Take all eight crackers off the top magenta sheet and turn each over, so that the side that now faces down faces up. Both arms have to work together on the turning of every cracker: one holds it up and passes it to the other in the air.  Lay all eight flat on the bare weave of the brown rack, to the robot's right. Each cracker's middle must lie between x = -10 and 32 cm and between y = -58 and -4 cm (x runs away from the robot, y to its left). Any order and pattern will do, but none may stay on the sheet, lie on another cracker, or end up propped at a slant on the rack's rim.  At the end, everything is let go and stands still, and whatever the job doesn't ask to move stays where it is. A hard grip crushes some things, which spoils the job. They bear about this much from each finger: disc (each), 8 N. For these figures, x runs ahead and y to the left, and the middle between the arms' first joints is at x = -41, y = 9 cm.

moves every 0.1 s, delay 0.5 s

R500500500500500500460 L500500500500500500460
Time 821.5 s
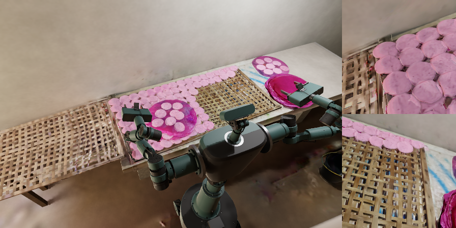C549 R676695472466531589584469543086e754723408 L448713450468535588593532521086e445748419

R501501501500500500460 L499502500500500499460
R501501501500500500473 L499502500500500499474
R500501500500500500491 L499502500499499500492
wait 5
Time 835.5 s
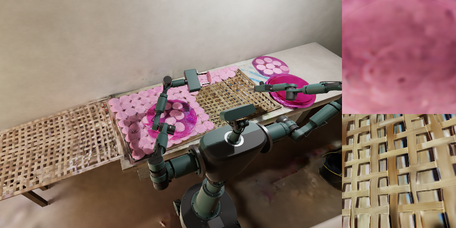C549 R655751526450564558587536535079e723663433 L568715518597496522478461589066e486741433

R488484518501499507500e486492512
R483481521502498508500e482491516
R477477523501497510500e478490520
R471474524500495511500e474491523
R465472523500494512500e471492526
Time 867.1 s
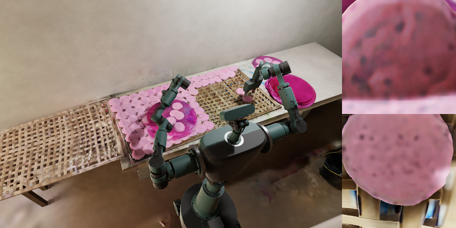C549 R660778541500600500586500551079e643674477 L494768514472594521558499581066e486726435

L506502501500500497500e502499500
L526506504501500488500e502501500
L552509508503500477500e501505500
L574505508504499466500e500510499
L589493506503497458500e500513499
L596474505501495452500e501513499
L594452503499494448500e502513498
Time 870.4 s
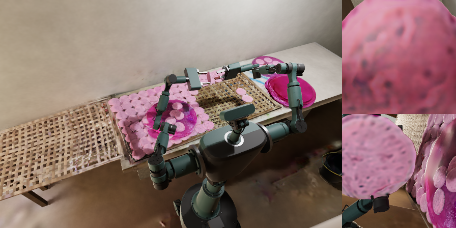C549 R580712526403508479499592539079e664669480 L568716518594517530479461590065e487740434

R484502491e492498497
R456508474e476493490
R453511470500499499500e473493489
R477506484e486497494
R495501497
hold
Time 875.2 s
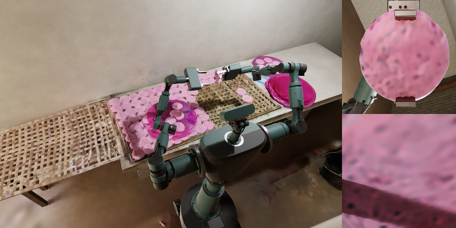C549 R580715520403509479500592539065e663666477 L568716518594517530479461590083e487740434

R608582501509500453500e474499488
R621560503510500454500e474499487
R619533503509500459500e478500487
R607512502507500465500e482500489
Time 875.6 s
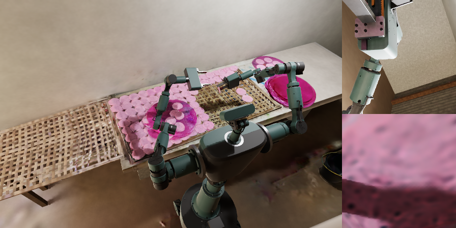C549 R595753519419556483545578543065e656666474 L568716518594517530479461590083e487740434

R581499502506499474500e486500491
R548495501504499484500e492500494
R518497500501500494500e497500498
R503500500
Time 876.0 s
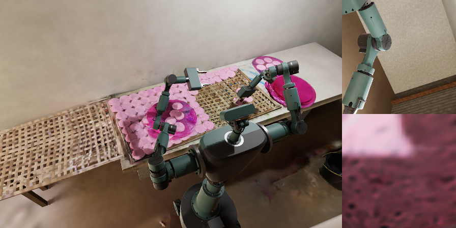C549 R638779519466594493581532549065e647665470 L568716518594517530479461590083e487740434

hold
hold
hold
R500509501e500504505
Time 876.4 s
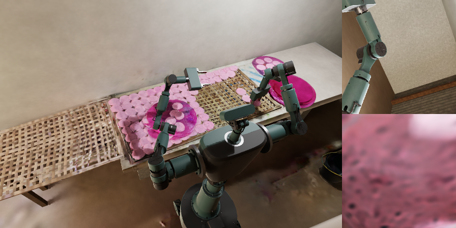C549 R668780520500600500586500552065e641665467 L568716518594517530479461590083e487740434

R500526501e501511513
R500529499e501512515
R500515498e501506507
R500503500
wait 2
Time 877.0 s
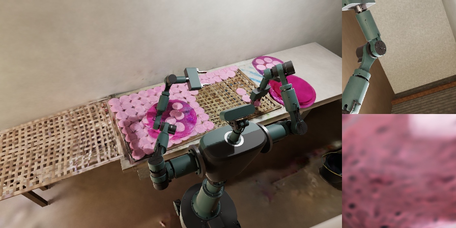C549 R668785520500600501586500551065e641667468 L568716518594517530479461590083e487740434

hold
L501504500501501503500e500497500
L502515498505502509500e499495501
L503529496510504517500e498495501
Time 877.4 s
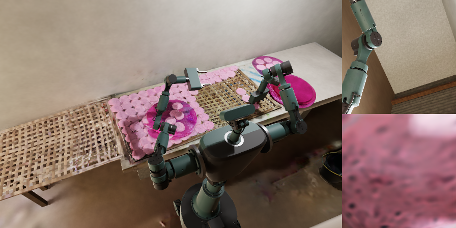C549 R668789520500600500586500551065e641669471 L568716518594517530479461590083e487740434

L500542495514507524500e498491502
L494551494516510530500e498488502
L486558494518513536500e498486502
L475560496519515539500e498485502
L464558497517517541500e498486502
L453553498515519542500e499484502
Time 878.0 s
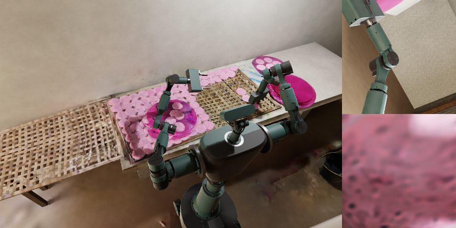C549 R668789520500600500586500551065e641669471 L569728516590535527496446584083e487737434

L445544499513520541500e498485501
L440535501509520539500e499486501
L440524501506518537500e501486501
L444513501504516532500e500489500
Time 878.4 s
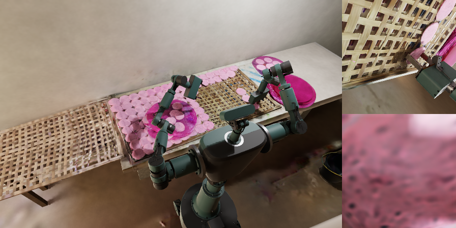C549 R668789520500600500586500551065e641669471 L558754514563574525549438561083e486731435

L452506502502513526500e500491500
L464502501500508519500e501493500
L479500500500504511500e501496500
L493500500500502504500e500498500
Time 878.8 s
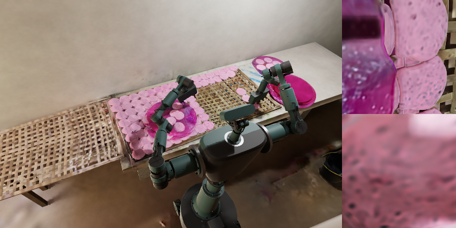C549 R668789520500600500586500551065e641669471 L536769514524594525588468534083e485726435

hold
hold
hold
hold
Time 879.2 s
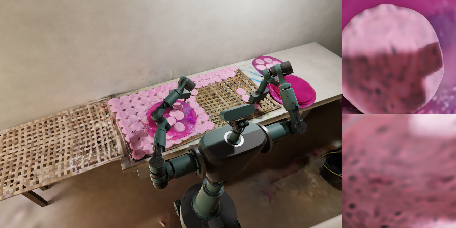C549 R668789520500600500586500551065e641669471 L517772515493596526598502517083e485722436

L500509499498500500500e501502500
L500527497496500500500e504506500
L499530497496501500500e503507500
L499515498e503503500
L500503499
hold
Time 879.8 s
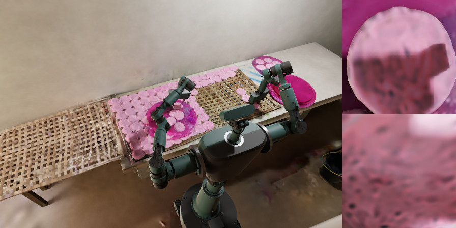C549 R668789520500600500586500551065e641669471 L516772515492596526599503517083e485722436

hold
hold
R500500499500500500514 L500500500500499500495
R500500500500500500514 L500500500500499500495
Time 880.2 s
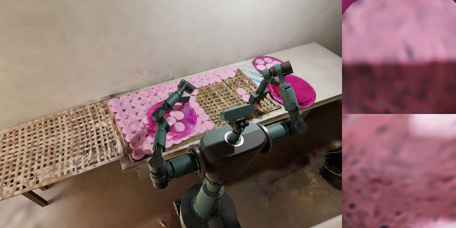C549 R668789520500600500586500551065e641669471 L517781514493597522599504515083e486724436

R500500500500500500505 L500500500499500500495
L500500500500500500495
L500500500500500500495
L500501500500500500495
L501500500500500500495
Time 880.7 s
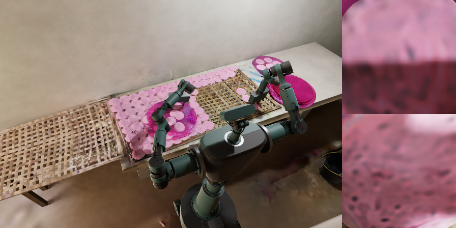C549 R668789520500600500586500551079e641669471 L517781514493597522599504515079e486724436

L500500500500500500495
L500500500500500500495
L499500500500500500495
hold
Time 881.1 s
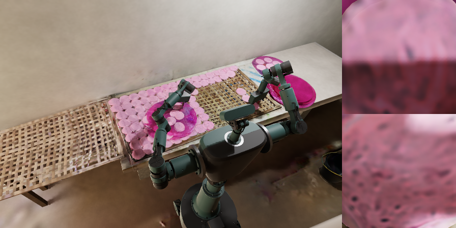C549 R668789520500600500586500551079e641669471 L517781514493597522599504515073e486724436

hold
hold
hold
hold
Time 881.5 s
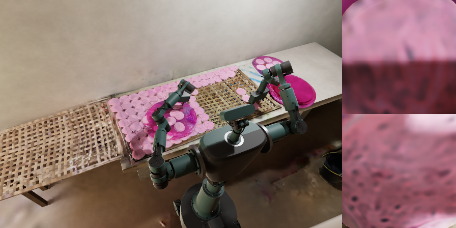C549 R668789520500600500586500551079e641669471 L517781514492597522599504515066e486724436

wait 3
R500494500 L500495500
R500488500 L500490500502500501500
R500486500 L500488501503500501500
R500486500 L501488501502501500500e502510500
R500486500 L500488500502500500500e503514500
R500486500 L500489500503500500500
R500486500 L500488500
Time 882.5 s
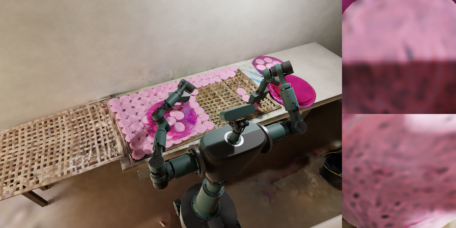C549 R668787520500600500586500551079e641668470 L517780514492597522599504515066e486724436

R500489500 L500491500502500500500
R500496500 L500496501e505509500
Le508508500
hold
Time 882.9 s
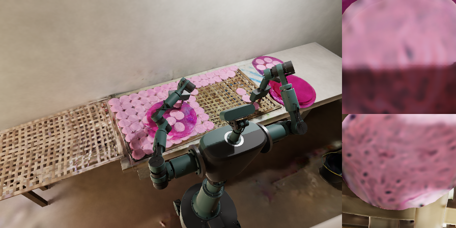C549 R668781519500600500586500551079e641666467 L516774514491596526599505515066e486726436

hold
hold
hold
hold
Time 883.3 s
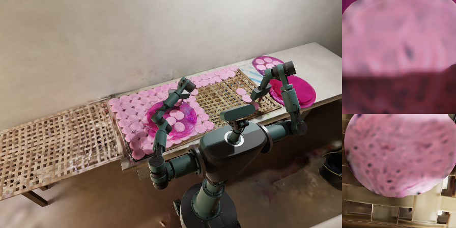C549 R668778520500600500586500551079e640665465 L516771514491595529599504516066e486728436

hold
hold
L502500500500499499500e501500500
L510499500500497495500e501500500
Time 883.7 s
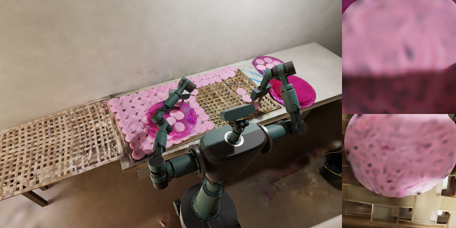C549 R668778520500600500586500551079e640665465 L517771514492596528599504516066e486728436

L519498501500494488500e500501500
L528496502500490483500e499503500
L535493502500487479500e499503500
L541488502499486474500e498505499
L544482502497484471500e499505499
L545475502494482469500e500504499
L546468502492482467500e500504499
L544461503490482465500e500506499
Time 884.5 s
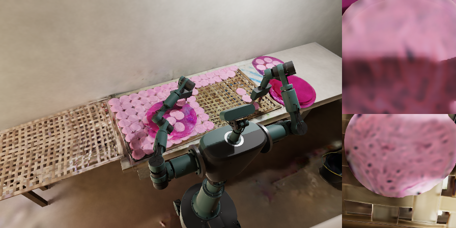C549 R668778520500600500586500551079e640665465 L526770515507596528595485527066e487729435

L539456502488483465500e500506499
L533453502487484466500e500506499
L527450503486486468500e500505499
L520451503485488470500e501503499
